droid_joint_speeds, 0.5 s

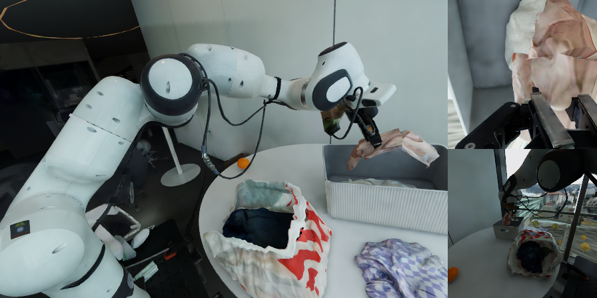R joints 14 49 -30 -69 17 139 39, 853 -108 241, 40 -19 -90, 74 64 19, 30. Camera 205 -387 557, 36 84 -40, 86 -46 -20

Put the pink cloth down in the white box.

[-0.07, 0.28, 0.03, 0.17, 0.01, 0.08, 0.04, 1.00]
